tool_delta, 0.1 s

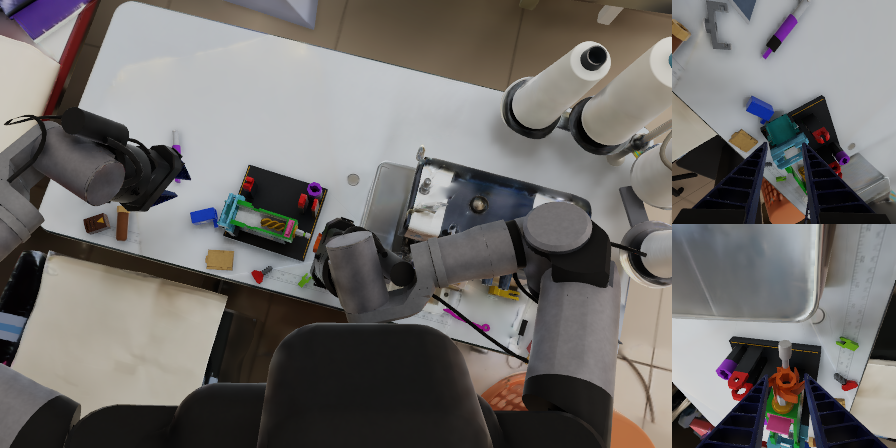R -25 1062 156, -14 94 31, -32 25 -91, 37. L -276 993 252, 21 96 17, 65 -26 71, 37. Camera 1159, 0 98 18, 100 0 0

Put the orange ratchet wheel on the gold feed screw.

R497498502501500499463 L500500500500500500501
